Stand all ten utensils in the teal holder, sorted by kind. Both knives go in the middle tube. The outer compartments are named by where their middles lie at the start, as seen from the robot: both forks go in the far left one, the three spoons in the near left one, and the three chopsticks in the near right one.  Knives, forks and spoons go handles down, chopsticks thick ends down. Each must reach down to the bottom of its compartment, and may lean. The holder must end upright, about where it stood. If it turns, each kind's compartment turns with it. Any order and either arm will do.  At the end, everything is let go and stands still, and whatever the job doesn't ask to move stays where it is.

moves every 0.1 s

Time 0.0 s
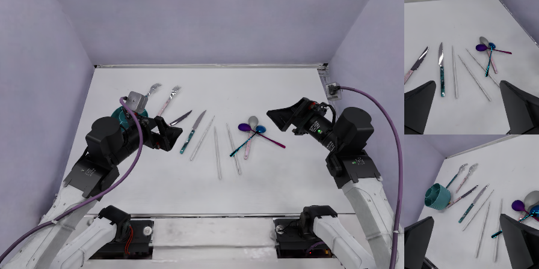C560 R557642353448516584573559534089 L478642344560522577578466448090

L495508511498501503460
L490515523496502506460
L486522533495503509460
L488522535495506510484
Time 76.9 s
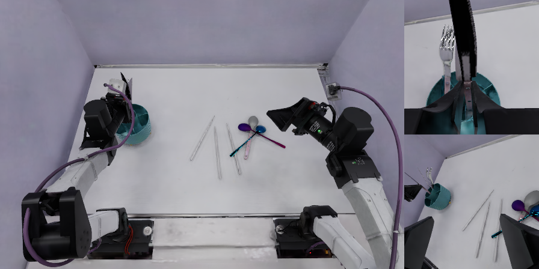C560 R557642353448516584573559534089 L437665382514524596599504485011

L500522500
L500525499
L500528498
L500525498
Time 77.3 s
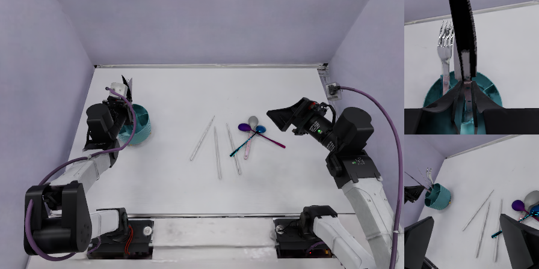C560 R557642353448516584573559534089 L437668382514523596599504485011

L500522498
L500521497
L500522496
L501523496
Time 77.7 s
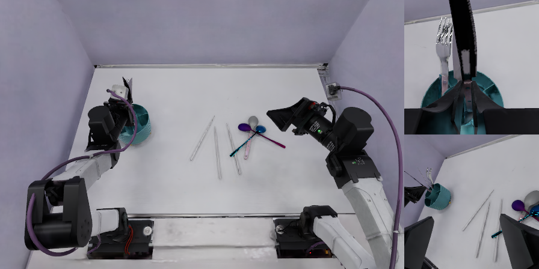C560 R557642353448516584573559534089 L437670383514522597599504485011

L500522496
L500519496
L500517496
L500516496
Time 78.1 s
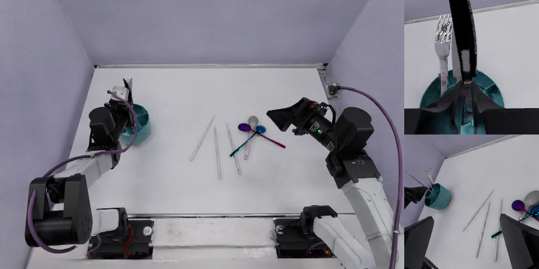C560 R557642353448516584573559534089 L437671383514521597599505485011

L500516496
L501517495497499500490
L500516496497499500490
L500510497
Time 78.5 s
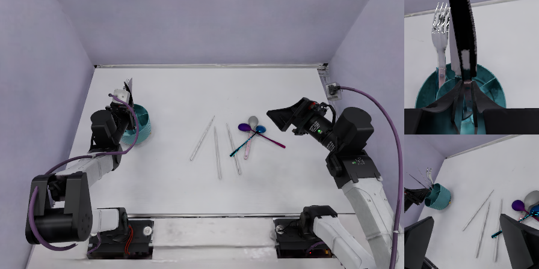C560 R557642353448516584573559534089 L437675382513523596599504485011

L501502500
L501498501
L502498500
L501499500
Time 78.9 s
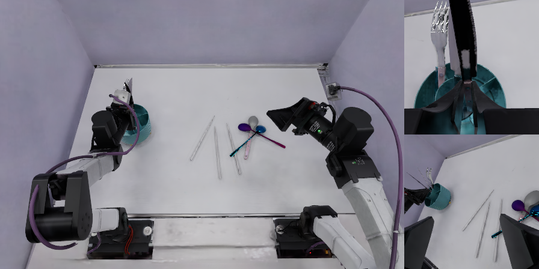C560 R557642353448516584573559534089 L437676382513523596599504486011

hold
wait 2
L500500500500500500526
L500500500500500500526
L500500500500500500523
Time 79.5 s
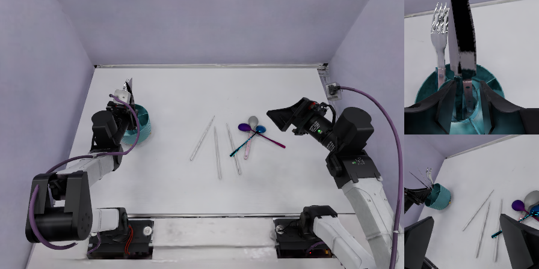C560 R557642353448516584573559534089 L437675382513523596599505486034

hold
hold
hold
hold
L505492492497501501500
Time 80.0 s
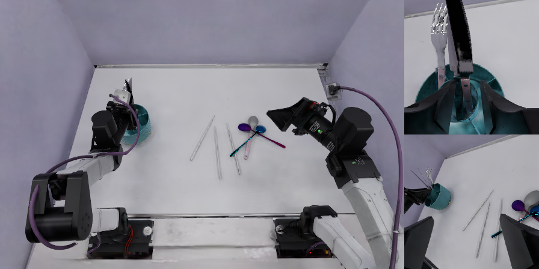C560 R557642353448516584573559534089 L437675382513523596599505486036

L511483484494501501500
L524488485490502502500
L533495491487502504500
L538511499482502505500
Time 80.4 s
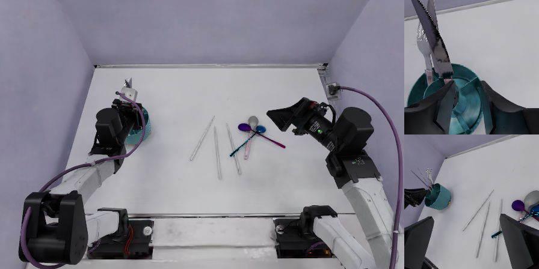C560 R557642353448516584573559534089 L447670378517527595598506480036

L537525500478500506500
L533529499476499506500
L532527499476498506500
L532523499476498506500
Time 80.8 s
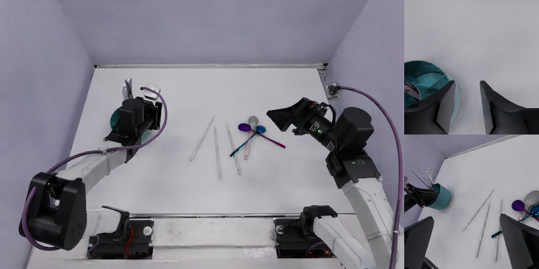C560 R557642353448516584573559534089 L461677379519546587596508475036

L533522498476498507500
L533524496474499507500
L533525494473499508500
L532526492471500508500
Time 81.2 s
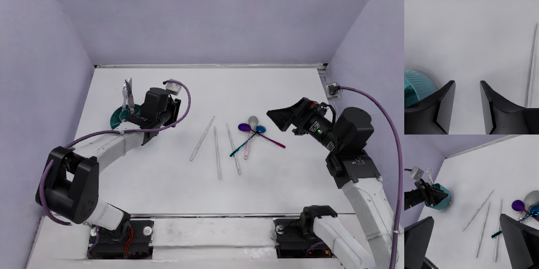C560 R557642353448516584573559534089 L472682380519562576595508470036

L532526490470500509500
L532526488469500509500
L531526486469501510500
L530527484468501510500
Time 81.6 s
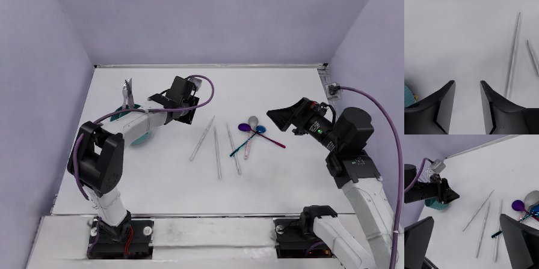C560 R557642353448516584573559534089 L486688382516579559593507465036

L530526481467502511500
L528524479467502510500
L524521477469502509500
L517518474472501508500
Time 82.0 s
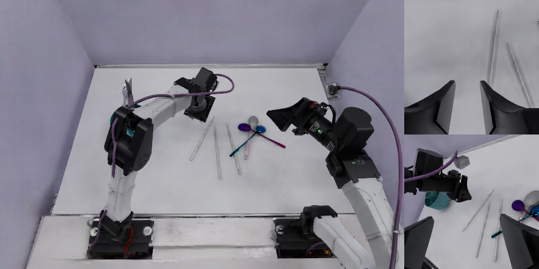C560 R557642353448516584573559534089 L500696383510593536591506460036

L505511474478500506500
L502507475481500506500
L502505477483500505500
L506503483484500504500
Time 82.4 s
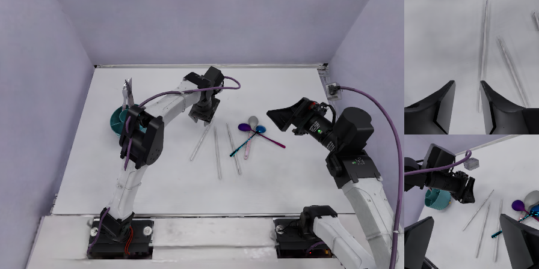C560 R557642353448516584573559534089 L503698381507597525591504459036

L506506483485500504500
L503506481485500504500
L501505480486500504500
L502503481486500504500
